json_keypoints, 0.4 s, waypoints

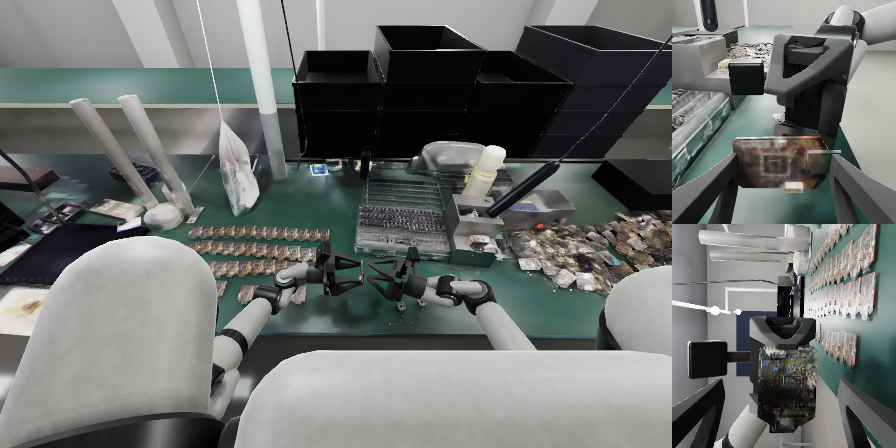R 440 -32 124, 40 92 -3, 2 -4 -100, 68. L 438 4 121, 0 -100 -1, -100 0 1, 54. Base. Camera 66 61 694, 69 0 -72, 0 -100 0
{"right": {"points": [392.3, -142.5, 127.7, 439.0, -30.7, 168.6, 440.5, -33.9, 80.3]}, "left": {"points": [438.2, 124.0, 121.8, 400.8, 4.1, 121.2, 475.0, 3.9, 120.6]}, "base": [0.0, 0.0, 0.000]}

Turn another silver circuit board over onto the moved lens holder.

{"right": {"points": [390.9, -119.6, 124.6, 439.0, -9.6, 169.7, 439.6, -9.9, 79.6]}, "left": {"points": [438.2, 124.0, 122.0, 406.1, 4.1, 121.4, 469.9, 4.0, 120.9]}}
